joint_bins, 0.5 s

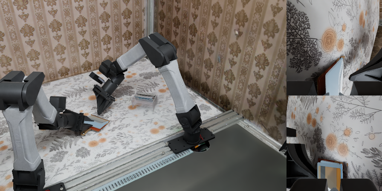R joints 23 121 80 -30 -47 6, 315 -32 34, -9 76 -65, 39 -57 -72, 0. L joints -32 101 31 33 19 -77, 274 23 24, 47 -68 -56, 32 -46 83, 17. Camera -630 252 762, 74 -39 -55, -47 -88 0

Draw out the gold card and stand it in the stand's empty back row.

128 128 129 127 127 127 0 129 132 126 133 130 128 28
